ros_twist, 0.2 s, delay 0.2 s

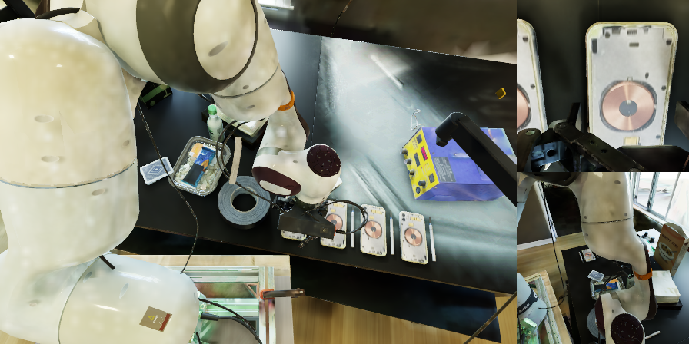R 243 -333 11, 0 -1 -100, 17 98 -1, 89. Camera -10 -188 809, 44 -3 -90, 0 -100 4

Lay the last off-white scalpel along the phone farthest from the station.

twist: {linear: {x: 0.111, y: -0.035, z: 0.120}, angular: {x: 0.00, y: 0.03, z: -0.03}}
gripper: {position: 0.073}
